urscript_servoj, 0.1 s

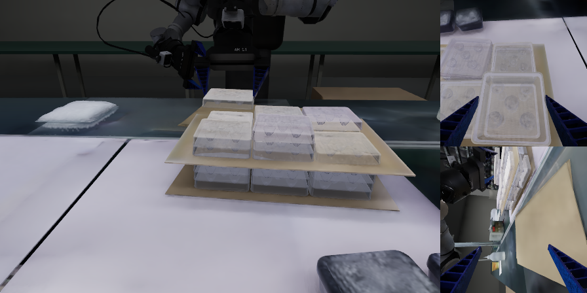R joints 47 -14 -9 -116 -118 58 -122, 188 -175 125, 78 59 -22, -7 -26 -96, 103. L joints -69 7 -57 -67 6 74 17, 553 -76 151, 78 -4 -63, -5 -100 0, 101. Camera 1139 -62 298, -90 -5 -42, -6 100 -1
servoj([0.8232, -0.2527, -0.1519, -2.0226, -2.0526, 1.0117, -2.1275]) # right
rq_move(0) # right
servoj([-1.1956, 0.1176, -0.9953, -1.1771, 0.0987, 1.2832, 0.3035]) # left
rq_move(7) # left

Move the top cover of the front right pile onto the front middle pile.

servoj([-1.2226, 0.1296, -1.0738, -1.1465, 0.1421, 1.2521, 0.2420]) # left
rq_move(38) # left
